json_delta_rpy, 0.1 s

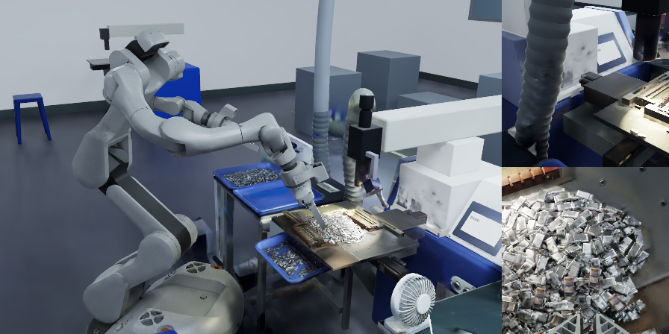R 683 -107 53, 44 20 -88, 40 -91 0, 7. L 348 261 191, 94 0 -33, 0 -100 -1, 119. Camera 955 -1619 811, -31 89 -34, 94 33 0

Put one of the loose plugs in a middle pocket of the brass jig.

{"right": {"position": {"x": 3.5, "y": 0.0, "z": 0.9}, "rotation": {"roll": -0.1, "pitch": -0.4, "yaw": -0.8}, "grip": 0.07}}
